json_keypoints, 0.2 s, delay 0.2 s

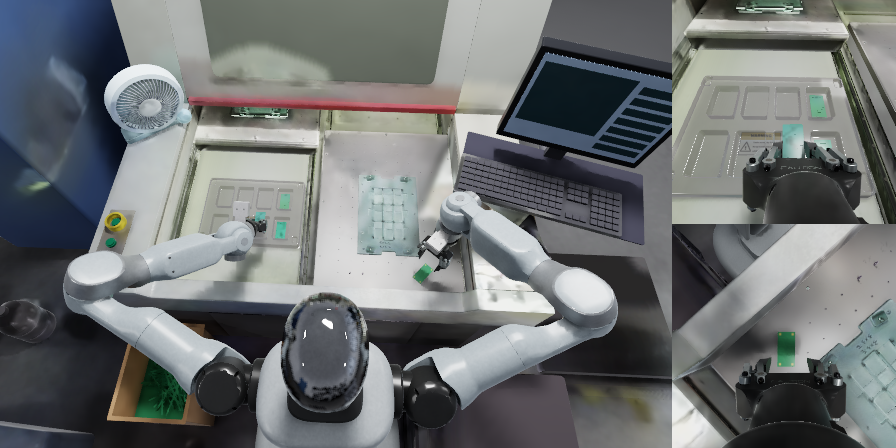R 408 -292 112, -5 8 -100, 67 74 2, 59. L 558 261 72, 62 -3 -79, -1 -100 3, 33. Camera -104 -18 1301, 47 1 -88, 4 -100 1
{"right": {"points": [414.3, -301.7, 231.9, 381.5, -321.4, 111.5, 434.6, -262.7, 113.4]}, "left": {"points": [483.9, 264.0, 166.1, 557.8, 234.1, 72.6, 558.3, 287.3, 71.2]}}

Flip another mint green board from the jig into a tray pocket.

{"right": {"points": [411.9, -303.3, 225.1, 380.1, -325.1, 104.9, 432.5, -267.0, 106.0]}, "left": {"points": [484.3, 265.8, 153.7, 557.8, 254.3, 59.0, 558.0, 274.3, 58.9]}}
